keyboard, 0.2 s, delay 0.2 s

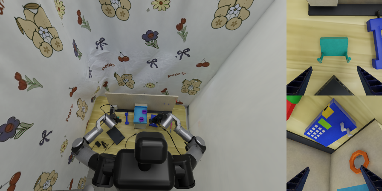R 132 1283 545, -23 88 41, -83 3 -55, 96. L -251 1340 533, 0 91 42, 100 0 -1, 87. Camera 1413, 2 85 52, 100 -2 0

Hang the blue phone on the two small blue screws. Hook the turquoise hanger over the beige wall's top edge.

R> d6 f12 w7 k1 e7 x1
